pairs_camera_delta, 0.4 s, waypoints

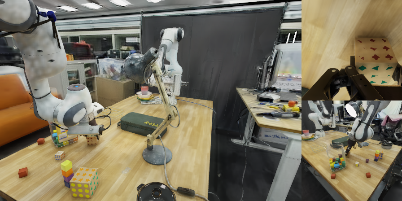R -324 208 834, -5 78 63, -100 1 -8, 54. Camera 490, 2 -95 -30

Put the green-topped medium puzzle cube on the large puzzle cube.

position x=+3 y=-18 z=-19 rotation rx=-0.6 ry=+0.1 rz=+0.3 grip=-40
